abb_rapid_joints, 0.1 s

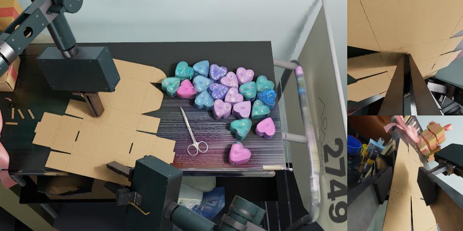R joints -81 84 30 -90 -6 21 -31, 360 124 17, 55 76 -35, 68 -17 71, 38. L joints -138 -98 130 -43 -49 98 -16, 513 166 19, -38 -24 -89, -23 -91 35, 0. Camera 62 3 947, 42 0 -91, -1 -100 0
T_ROB_R: MoveAbsJ [-81.0,84.0,29.5,-89.6,-5.9,20.5,-31.4], vmax, fine, tool0;
T_ROB_R: g_MoveTo 37.9;
T_ROB_L: MoveAbsJ [-137.6,-97.8,130.4,-43.0,-48.6,97.7,-15.6], vmax, fine, tool0;
T_ROB_L: g_MoveTo 0.0;

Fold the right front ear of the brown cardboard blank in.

T_ROB_R: MoveAbsJ [-79.5,83.6,29.1,-91.9,-4.3,23.4,-31.4], vmax, fine, tool0;
T_ROB_R: g_MoveTo 30.4;
T_ROB_L: MoveAbsJ [-137.4,-97.6,130.5,-43.5,-48.7,97.8,-16.5], vmax, fine, tool0;
